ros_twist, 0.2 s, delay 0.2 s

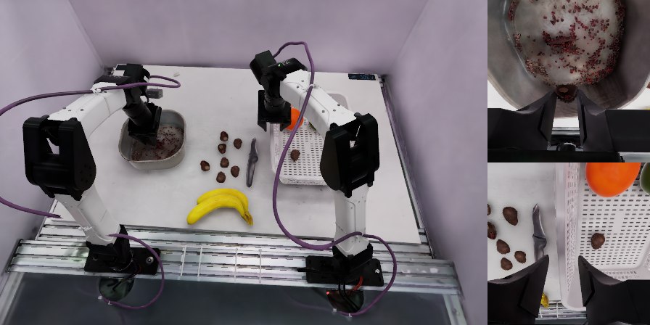R 390 -105 132, 35 -4 -94, 1 -100 4, 42. L 352 282 91, 24 1 -97, -4 -100 -2, 30. Camera -164 -49 821, 52 3 -85, 5 -100 -1

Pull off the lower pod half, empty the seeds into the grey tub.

right_twist: {linear: {x: -0.042, y: -0.088, z: -0.008}, angular: {x: 0.02, y: -0.03, z: 0.06}}
right_gripper: {position: 0.043}
left_twist: {linear: {x: 0.006, y: -0.078, z: 0.038}, angular: {x: 0.03, y: -0.30, z: 0.06}}
left_gripper: {position: 0.027}
